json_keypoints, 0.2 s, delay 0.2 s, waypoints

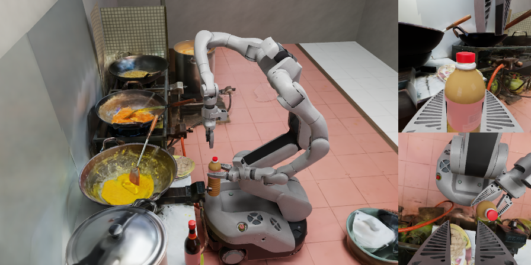R 306 -26 210, -1 0 -100, -15 99 0, 59. L 294 47 70, 81 -53 -25, -54 -84 1, 83. Camera 534 1568 1382, -9 -82 -56, -99 11 0
{"right": {"points": [306.7, -25.4, 330.4, 311.5, -64.4, 210.4, 299.8, 13.3, 210.4]}, "left": {"points": [196.6, 110.4, 99.6, 266.1, 3.9, 70.2, 322.0, 90.1, 69.5]}}

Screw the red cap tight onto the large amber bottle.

{"right": {"points": [309.6, -51.0, 338.5, 314.0, -90.1, 218.3, 302.7, -10.9, 218.7]}, "left": {"points": [186.0, 137.8, 106.0, 264.5, 46.0, 77.1, 300.1, 98.4, 76.9]}}
